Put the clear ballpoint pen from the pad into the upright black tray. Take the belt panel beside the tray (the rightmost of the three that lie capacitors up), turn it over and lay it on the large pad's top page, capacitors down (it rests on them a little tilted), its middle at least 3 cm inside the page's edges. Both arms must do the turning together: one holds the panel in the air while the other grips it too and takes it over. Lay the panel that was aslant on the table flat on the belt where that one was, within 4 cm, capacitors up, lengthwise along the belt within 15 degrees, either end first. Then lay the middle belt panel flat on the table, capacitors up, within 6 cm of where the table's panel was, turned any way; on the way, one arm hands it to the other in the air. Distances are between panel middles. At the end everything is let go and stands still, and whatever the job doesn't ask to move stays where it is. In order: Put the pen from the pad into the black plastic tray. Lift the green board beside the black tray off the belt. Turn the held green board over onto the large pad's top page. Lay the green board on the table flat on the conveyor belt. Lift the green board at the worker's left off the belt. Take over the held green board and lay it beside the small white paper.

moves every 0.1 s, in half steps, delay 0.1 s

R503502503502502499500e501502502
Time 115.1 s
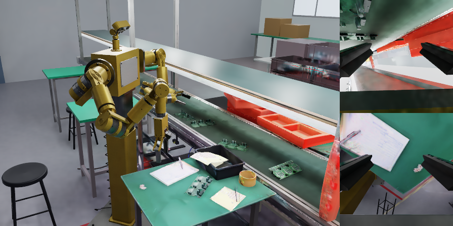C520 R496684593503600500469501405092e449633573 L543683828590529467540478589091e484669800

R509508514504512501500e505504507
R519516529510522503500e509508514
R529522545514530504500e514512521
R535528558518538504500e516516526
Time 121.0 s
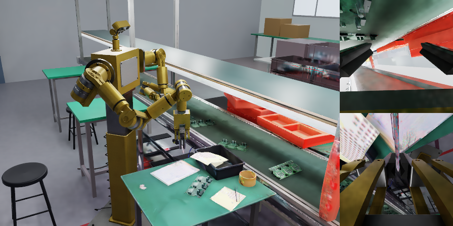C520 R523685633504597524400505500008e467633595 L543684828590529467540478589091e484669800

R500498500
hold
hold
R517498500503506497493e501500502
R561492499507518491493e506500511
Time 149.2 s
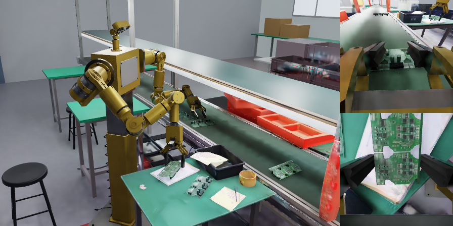C520 R511710618501596472409513539082e462647607 L562697777527534410404499471046e475680843

R500504500
R500504500
R500506500
R500506500
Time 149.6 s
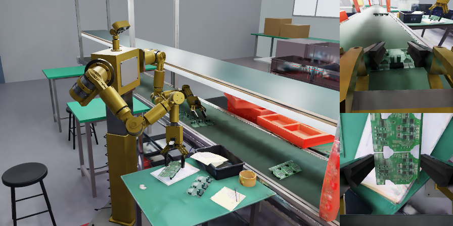C520 R512711618502596472409513539082e462647607 L562697777527534410404499471046e475680843

R500500500
R500500500
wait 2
R500500500500500500514
R500500500500500500510
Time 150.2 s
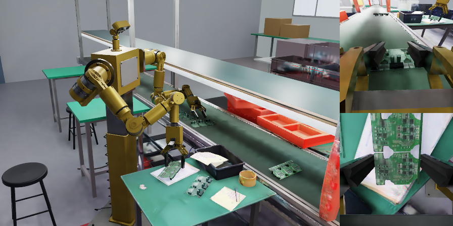C520 R512711618502596472409513539082e462647607 L562697777527534410404499471046e475680843

R500502500500500500509
R500502500500500500505
hold
hold
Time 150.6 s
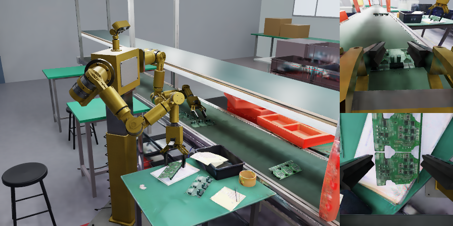C520 R512711618502596472409513539089e462647607 L562697777527534410404499471046e475680843

hold
R500470500
R500440500
R517436488493494498460
R530446477489488498460
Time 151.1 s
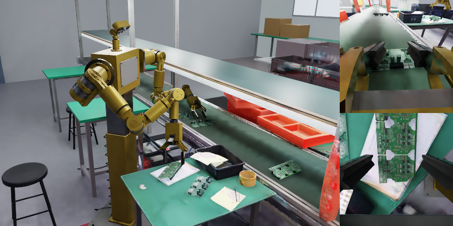C520 R511704617501595470408513538085e464644607 L562697777527534410404499471046e475680843

R531450474487486498467
R532448472487486498487
R518468485493492498500e513468489
R508490497e505484490
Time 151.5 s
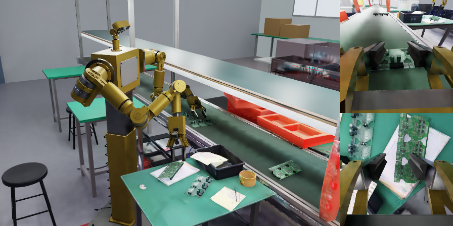C520 R517695612505593463405516528046e469637606 L562697777527534410404499471046e475680843

R503498497
hold
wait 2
R508504487495496498500e499500496
R530514453482484496500e490504484
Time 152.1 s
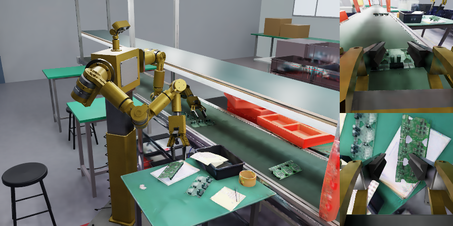C520 R517694611506592462405517527046e469635605 L562697777527534410404499471046e475680843

R557522414466468493500e483506470
R574524385455454493500e473508454
R580520372444444497500e465506444
R576512380439440502500e463504443
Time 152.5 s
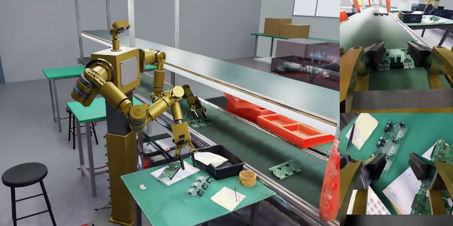C520 R532697593525578442404526493046e465636598 L562697777527534410404499471046e475680843

R570508403441436508500e464500445
R554510430446440511500e465498449
R537510455457454511500e471496461
R517510475474472509500e484498478
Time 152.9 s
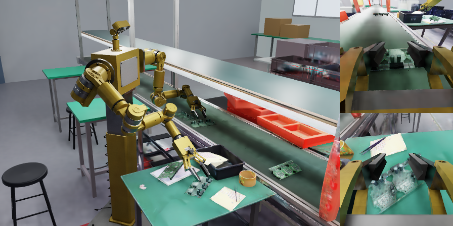C520 R547699575552553432418508443046e458636588 L562697777527534410404499471046e475680843

R503506490491490503500e493500492
R499502496
hold
hold
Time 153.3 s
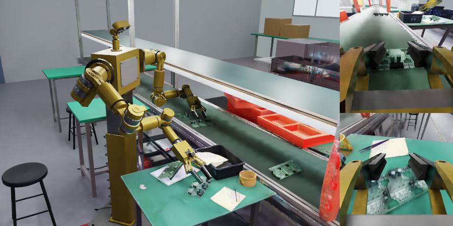C520 R549700573556549433423500436046e456636585 L562697777527534410404499471046e475680843

hold
R499514503e501508508
R498538507500502500500e498524518
R494546508e495530523
R494528506e496516512
R497508503
